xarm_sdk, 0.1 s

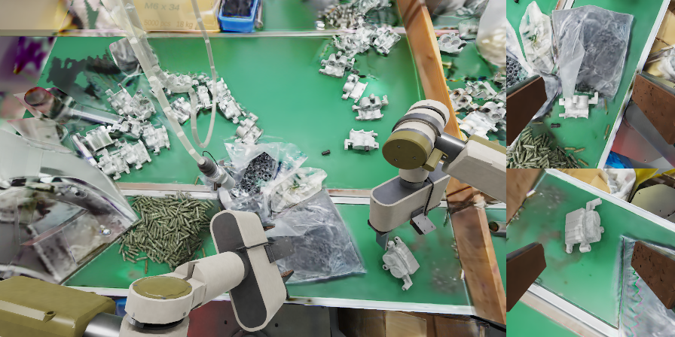R 412 -337 118, -46 -25 -85, -47 88 -1, 84. L 364 -60 185, 14 -37 -92, -92 -38 1, 84. Camera 360 -31 672, 34 5 -94, 4 -100 -4
right.set_servo_cartesian([412.2, -336.9, 118.5, -179.6, -31.9, -152.1])
right.set_gripper_position(850)
left.set_servo_cartesian([364.2, -59.6, 185.1, 179.4, -23.2, -67.3])
left.set_gripper_position(850)

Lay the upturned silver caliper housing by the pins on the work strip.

finish()
